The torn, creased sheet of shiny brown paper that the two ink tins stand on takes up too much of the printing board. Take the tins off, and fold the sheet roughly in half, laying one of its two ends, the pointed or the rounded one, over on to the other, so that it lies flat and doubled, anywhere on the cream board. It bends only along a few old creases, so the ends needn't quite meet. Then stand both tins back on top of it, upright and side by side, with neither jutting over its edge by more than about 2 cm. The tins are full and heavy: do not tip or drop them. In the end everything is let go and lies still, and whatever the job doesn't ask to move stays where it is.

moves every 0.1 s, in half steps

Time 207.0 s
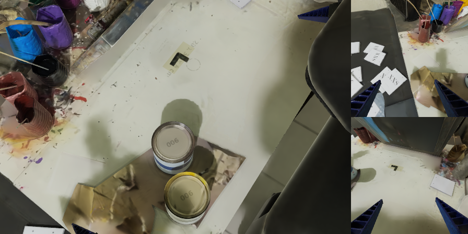C569 R564681389421558519524501597104e654625322 L436685258450558564578499562103e519657174

L508504506497504500500e499500499
L530514519494518500500e493496498
L560526538490534498500e488494495
L586540546486546496500e483490493
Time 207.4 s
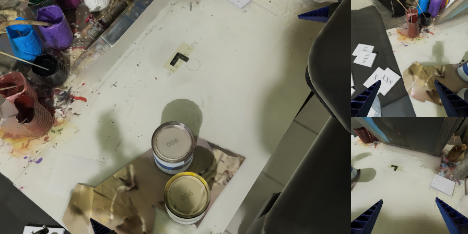C569 R564681389421558519524501597104e654625322 L443688262459561567586501552103e518656173

L610542549485558498500e478490493
L626542543487564498500e476488491
L635538535489568496500e476486491
L636534521492566497500e475486493
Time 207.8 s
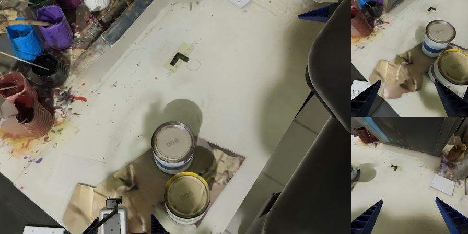C569 R564681389421558519524501597104e654625322 L469697272494569572600503506103e513654172

L627524511497562497500e479486494
L610518501499552496500e482488495
L582512497499538496500e485492498
L550506496500524497500e490496498
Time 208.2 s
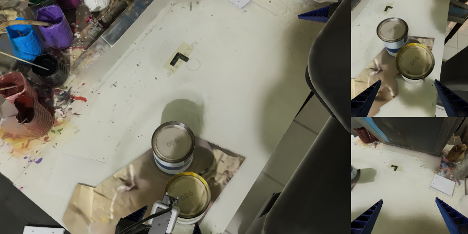C569 R564681389421558519524501597104e654625322 L493701273524569568594500466103e510651170

L520502498500510500500e494498500
L504500499
hold
hold
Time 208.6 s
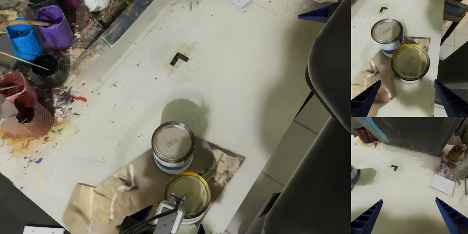C569 R564681389421558519524501597104e654626322 L494701273526569567593500464103e509651170

hold
R496504496e499506501
R481516482496494501500e494520505
R459532459490488504500e488542511
R441546442487484503500e478560514
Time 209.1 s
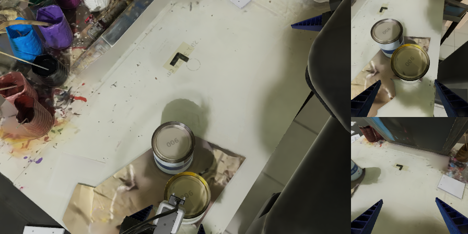C569 R559687384420559512518505598104e652631323 L494701273526569567593500464103e509651170

R420552424486478502500e469574519
R400552407484470503500e456584528
R386548392487464503500e443590532
R381542383490460501500e430592535
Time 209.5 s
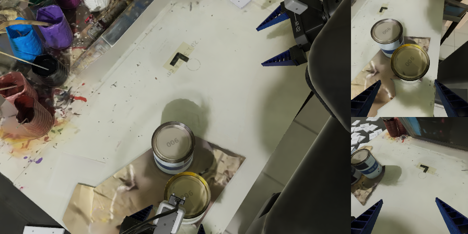C569 R542697367420559491500514599104e644646328 L494701273526569567593500464103e509651170

R377530376493456501500e415588540
R380518376499456499500e407578542
R388508380503456497500e398568542
R399498386510456499500e394556540
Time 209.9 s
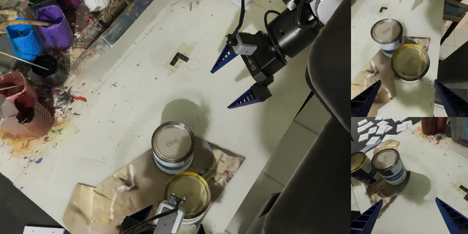C569 R516703339430561464466515593104e623664337 L494701273526569567593500464103e509651170

R414494400516460497500e396542536
R428490412519464497500e400530532
R439486428518468500500e412520527
R454486445517476501500e427512520
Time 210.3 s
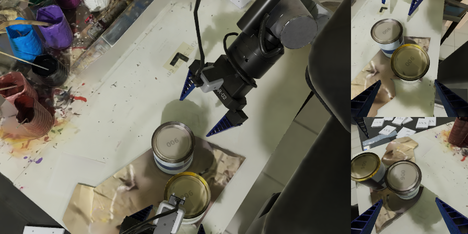C569 R502702323441568457445504583104e604670343 L494701273526569567593500464103e509651170

R467488463514484501500e445506514
R482492476508490501500e465502509
R492496488503494500500e484500503
R499498496
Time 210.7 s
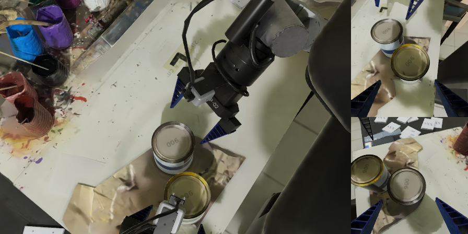C569 R499701319443570457440500580104e597671345 L494701273526569567593500464103e509651170

hold
hold
hold
R498510494 L505508506
R496518490 L510514515
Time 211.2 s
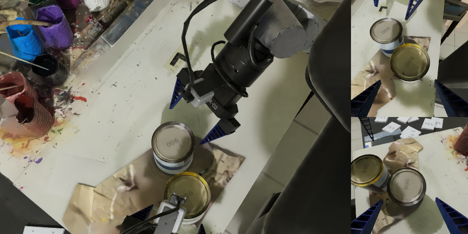C569 R498702319443570457440500580104e597671344 L495702273525570567593501464103e509652171

R497522487 L514514519
R495524488 L513516521
R492524488 L512518519e490506506
R492524488 L510518518e488502505
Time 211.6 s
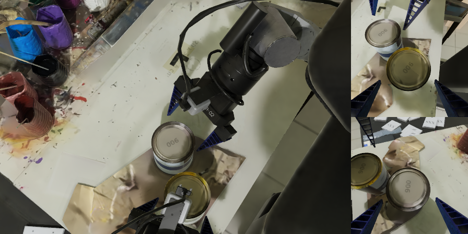C569 R497706316443570457440500580104e597672342 L497705277525570567593501464103e509654173

R492524488 L510522515
R491524490 L507522517
R489522488 L507522517
R489520488 L506522516
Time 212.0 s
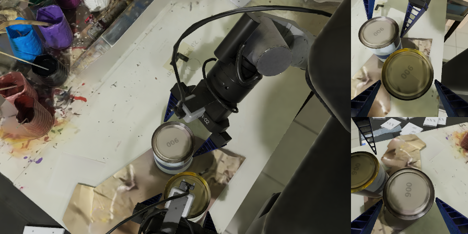C569 R495711314444571457440500580104e596673340 L499710280526570567593501464103e508657175

R493512493 L504514510e487498501
R493512495 L502512509e484496500
R490514495 L505516509
R492512494 L505514509
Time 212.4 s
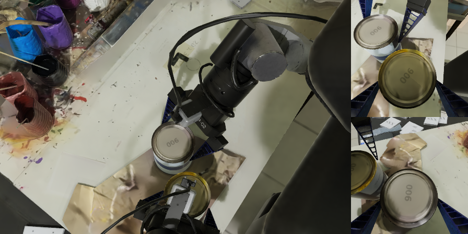C569 R493713313444571457440500580104e595674339 L499713282526570567593500464103e507657176

R492512494 L504514510
R492512494 L504514510
R493512493 L504512510e487498503
R495508494 L502510509e482496500
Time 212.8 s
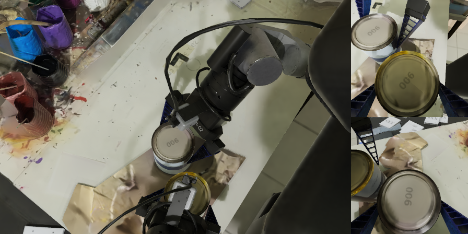C569 R492716312444571457440500580104e594674338 L500715284526569567593500464103e506658177

R495508494 L502512506
R493508495 L502510506
R495508497 L502508506
R496504498 L501506504
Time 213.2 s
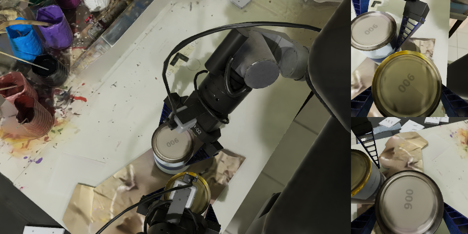C569 R491717312444571457440500580104e594675337 L500717285526570567593500464103e505659178

L501504501
L501502501e490494498
R499500499501500501460 L501500501500500500460e490494498
R499500499501500501460 L500500500500500500460
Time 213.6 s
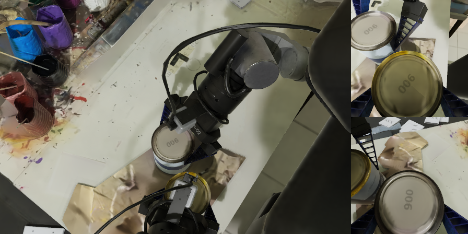C569 R491717312444571457440500580097e593675337 L500717285526570567593500464097e504658178

R500500500500500500460 L501500501500500500460
R500500500500500500460 L500500500500500500460
R500500500500500500460 L500500500500500500460
R500490500 L500492500
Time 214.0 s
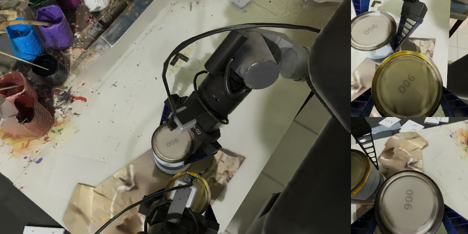C569 R491717312444571457440500580097e593675337 L500717285526570567593500464097e504658178

R500482500 L500482500
R497474500 L500474503
R493466501 L500470506
R493474501 L500480506
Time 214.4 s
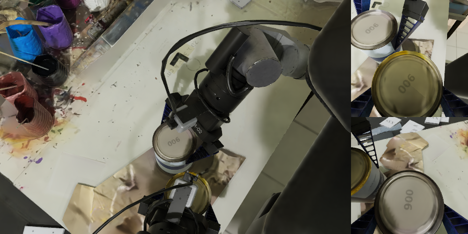C569 R492714311445571457440501580097e593674338 L500714284526570566593500464097e503657177

R494486502 L500488506
R494490502 L500492506
R494490502 L500492506
R496490501 L500492506
R496492501 L500492506
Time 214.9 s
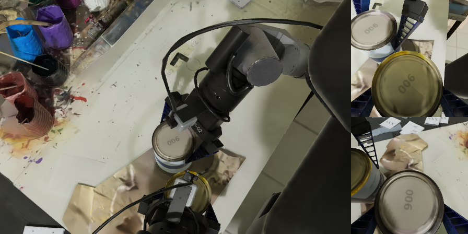C569 R491714311444571457440500580097e593674338 L500713285526570567593500464097e503657177

R496494501 L501496504
R497496500 L500498503
R497496500
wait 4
R504498504 L493496507
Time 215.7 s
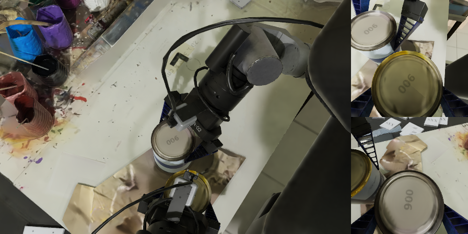C569 R491713312444571457440500580097e593674338 L500712285526570567593500464097e502657177

R509496510 L485494513
R513498515 L478498514500496500490
R515500514501502499490 L476500516499494499490
R515500514501504499490 L476500516499492499490
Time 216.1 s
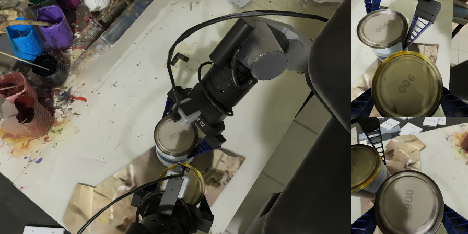C569 R493712314443570458440500580097e595674339 L496711289524569568594500467097e500659180

R515502514500506500490 L474500515499490501490
R516504515499506499490 L475504514499490501490
R515504514499506499490 L476502516500490500490
R515502514501506499490 L476502516500490500490
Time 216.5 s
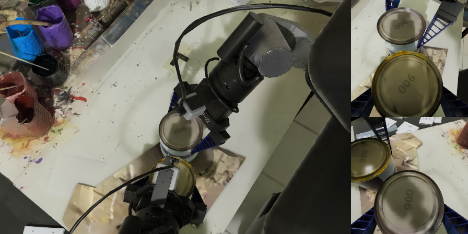C569 R495712317441570460443500582097e598673339 L492711292520569569596500473097e500661183

R515502514501506499490 L475504514499490501490
R513502515500506500490 L475504514499490501490
R513504515500508500490 L478502514500490500490
R515502514500508500490 L478502514500490500490
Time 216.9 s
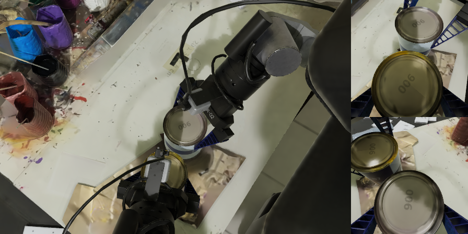C569 R498712320439570463448500585097e602673338 L487711296514569571598500481097e500664186

R515502514499506499490 L475502514499490501490
R515504516500506497490 L474502515499490501490
R513504515501508499490 L475502517500490500490
R515504514500508500490 L476502516500490500490
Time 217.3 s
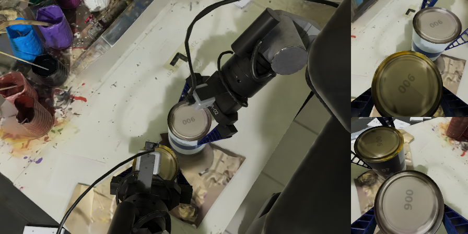C569 R500712323438571466452500588097e605672337 L483711300509569572599500488097e500666190

R515502514500506500490 L475502514499490501490
R516502515501506499490 L475502514499490501490
R515502514500506500490 L476502516500490500490
R513502515500506500490 L476502516499488499490
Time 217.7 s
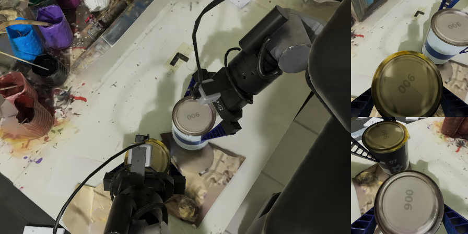C569 R503712326436570469456500590097e609671336 L478711303503569572600500496097e500669194

R515504514499506499490 L475502514497488500490
R515502514499508499490 L475502517499490501490
R515502514501508499490 L476502516500490500490
R513502515501506499490 L476502516500490500490
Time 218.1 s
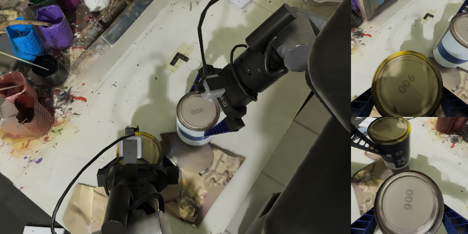C569 R505711329435571472461500592097e612671335 L474711307498569572600499503097e500671198

R513504515500506500490 L475502514499490501490
R515504516500508500490 L476502516499490501490
R516502512500506500490 L476502516500490500490
R515502514501506499490 L476502516500490500490
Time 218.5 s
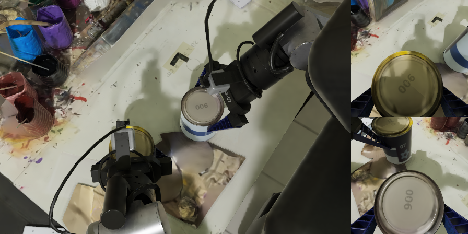C569 R508712332433570475465500594097e615670333 L469711310493569572599499511097e499672202

R515502514500506497490 L474502515499490501490
R516504515499506499490 L476502516499490501490
R516504515500506500490 L476502516499490501490
R515504514501508499490 L476502516500490500490
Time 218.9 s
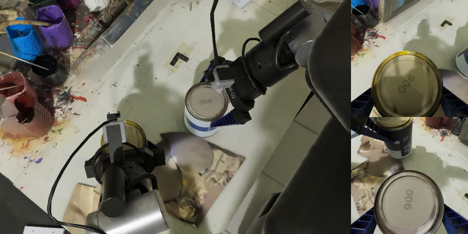C569 R510712335432570478470500595097e618669332 L465711314487569571598500518097e499674207

R515502514501508499490 L476500516500490500490
R515502514500506500490 L475500514499490501490
R513502515500506500490 L474500515499490501490
R515504514499506499490 L474502515500490500490
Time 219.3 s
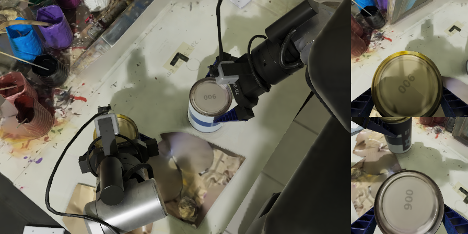C569 R512712338431570482474500597097e621668331 L460711317483570570597500525097e499675212

R515502514499506499490 L474502515500490500490
R515504514501506499490 L474500515499488501490
R515506514501506499490 L475498517499488501490
R512512511 L476500516500490500490
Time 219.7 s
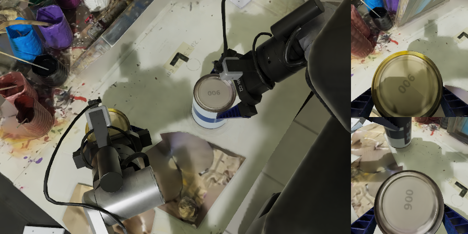C569 R515712340431571484478500598097e623667329 L456711321477570568595499532097e498676217

R511516509500504500490 L476502516500490500490
R511522506 L477510513499492501490e482494510
R510524505 L479514513500494503490e480492504
R505520503 L484522506
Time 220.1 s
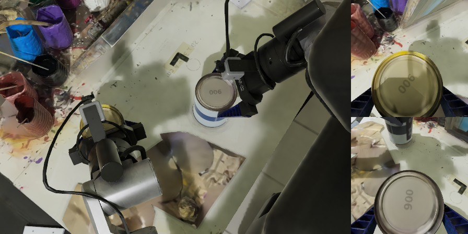C569 R516715342430570486479499598097e624666328 L452713323474569567593499537097e496675220

R506520498 L490524504
R504516496 L492520499
R504514496 L494514500
R503510497 L496508498
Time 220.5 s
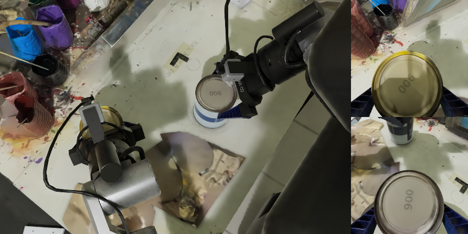C569 R516717342430570486479499598097e624666328 L451717324473569567593500537097e496675220

R503508497 L497504497e490496495
R503506497499500499514 L497502497500500500514e490496495
R503504497499500499507 L494500500499500501507
R503504497499500499506 L494500500499500501505
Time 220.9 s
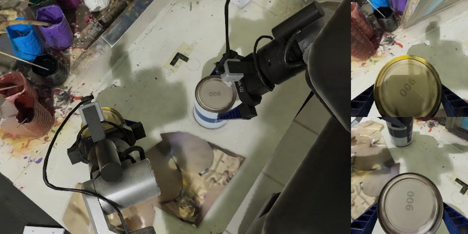C569 R515717342430570486479499598102e624667328 L451716325473569568593500537102e495675220

R507508499 L498510491
R507508499 L499510493
R506508500 L499508496
R511498501 L502498487
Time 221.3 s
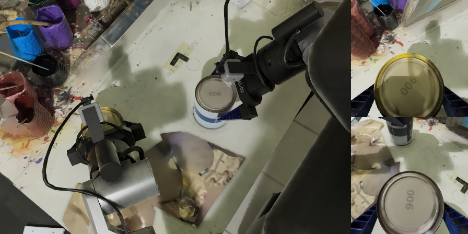C569 R516717342431570485479500598103e624666328 L451717324473570567593500537102e495675219

R514486501 L505488482
R517480504 L507480481
R517480504 L508480482
R518480505 L508480482
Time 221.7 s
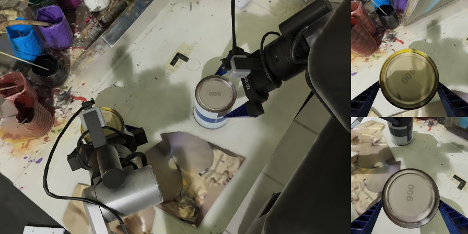C569 R519714342431570485480500598103e627664328 L453713320473570566593500537103e496675216

R517478504 L507480481
R517480504 L507480481
R517480504 L507482481
R517480504 L510482481
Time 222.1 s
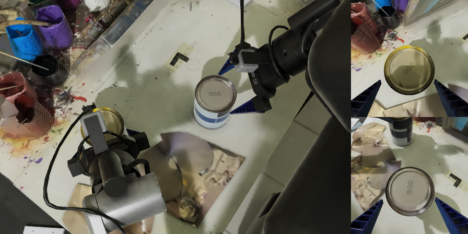C569 R523709343431570485480500598103e630662329 L454709316473570566593500537103e496674213

R517478504 L510480481
R518478503 L508480482
R518480503 L507480481
R511488504 L504486486
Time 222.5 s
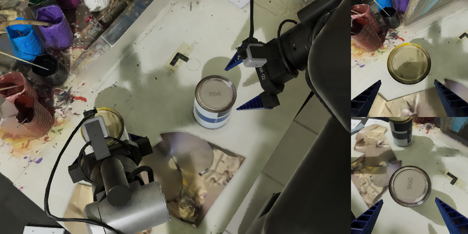C569 R526705344431570485480500598103e633659329 L456705312473570567593500537103e497674209

R504496502 L502492493
L503496495
L503496495
L503496495
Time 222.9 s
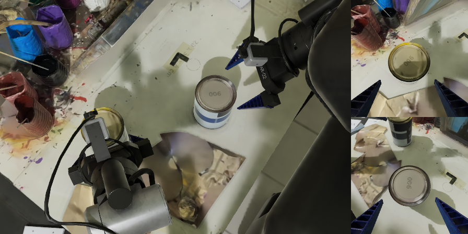C569 R526705344431570485480500598103e633659329 L456704311473570567593500537103e497673208

L502496496
L502496496
L503496495
L502496496
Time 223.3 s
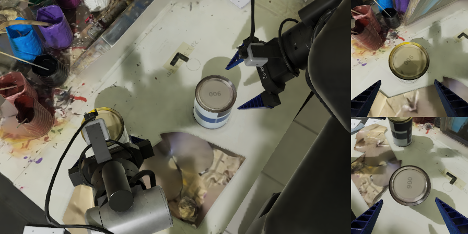C569 R526705344431571485479500598103e633659329 L456704310473570567593500537103e497673208

hold
hold
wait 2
L496508496497498500500e497500500
L485532484488498495500e487496503
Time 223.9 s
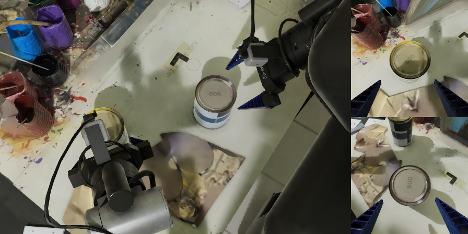C569 R526705344431571485479500598103e633659329 L456705309474571565593500538103e496673208

L471562464477496489500e470490511
L454578445466492485500e457484514
L445584426460488482500e448478519
L440574414457484479500e445474522
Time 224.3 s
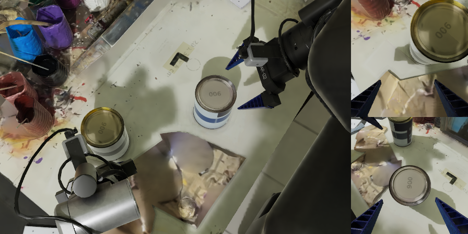C569 R526705344431571485479500598103e633659329 L449719299479586547591499542103e489670210

L438562403456480477500e443470523
L442542404460478479500e446466524
L451526408464478481500e452468521
L462510421471482483500e459470517
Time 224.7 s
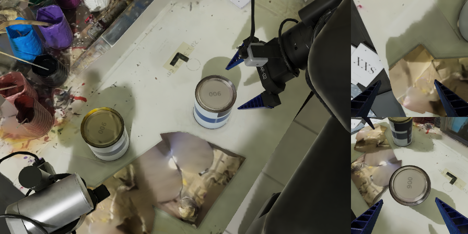C569 R526705344431571485479500598103e633659329 L438729278490598516583499556103e477663215

L472502442480484486500e469476514
L484498466488490492500e482484510
L492498488495496497500e493494504
hold
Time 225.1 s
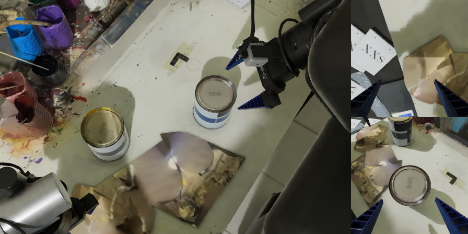C569 R526705344431571485479500598103e633659329 L434729270496600505578500562103e473660217

hold
hold
hold
L500506500500500500460
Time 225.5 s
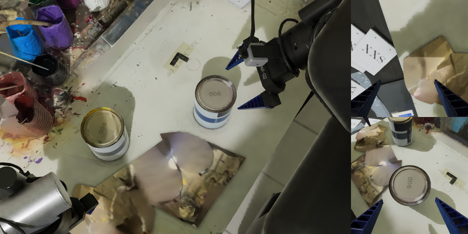C569 R526705344431571485479500598103e633659329 L434729270496600505578500562095e473660217

L500510500500500500460
L500512500500500500460
L501510499500500500461
L501510499500500500474e492490491
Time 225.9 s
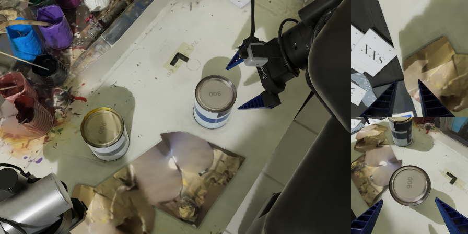C569 R526705344431571485479500598103e633659329 L434731270496600505578500562036e473660217

L500512500500502500490e491488490
L496510498
L500510500
L500508500
